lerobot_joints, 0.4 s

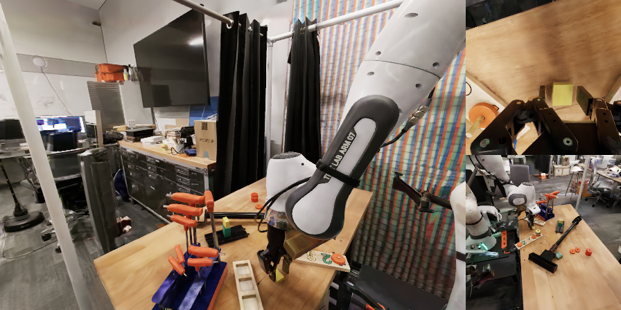R joints 17 -4 -7 -163 -1 159 26, 358 63 22, -2 0 -100, 27 96 0, 41. Camera 140 457 474, 68 -69 -24, -71 -70 -2
{"j1.pos": 16.8, "j2.pos": -4.5, "j3.pos": -7.3, "j4.pos": -163.0, "j5.pos": -1.2, "j6.pos": 159.2, "j7.pos": 26.2, "grip.pos": 51}

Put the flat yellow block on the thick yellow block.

{"j1.pos": 16.9, "j2.pos": -2.5, "j3.pos": -7.3, "j4.pos": -162.5, "j5.pos": -0.7, "j6.pos": 161.4, "j7.pos": 25.1, "grip.pos": 51}
